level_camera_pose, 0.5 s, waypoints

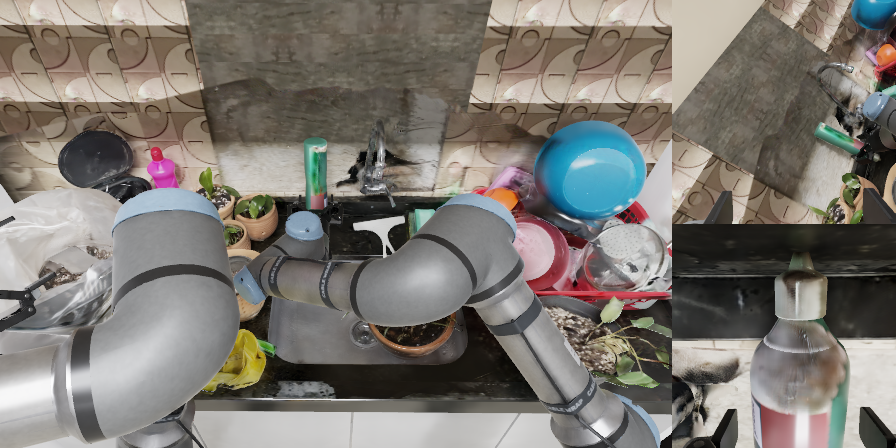R -53 855 934, 1 7 100, -100 0 1, 83. L -411 475 420, 56 11 82, 42 82 -39, 87. Camera 957, 0 72 70, 100 0 0
R487714483501507600400500501083 L397619355556511582542582461087

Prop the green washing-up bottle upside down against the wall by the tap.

R489698459500506600400500500082 L397619355555511582542582461088
